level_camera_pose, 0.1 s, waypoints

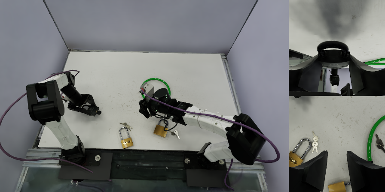R -12 789 423, -71 52 48, 60 9 79, 38. L -305 872 452, 30 94 -15, 38 3 93, 54. Camera 925, 0 85 53, 100 1 0
R497697356429552548560509579038 L424718363530594485538503593054

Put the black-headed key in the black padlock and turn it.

R503705352437562546560502580038 L410725363524597490537501593044
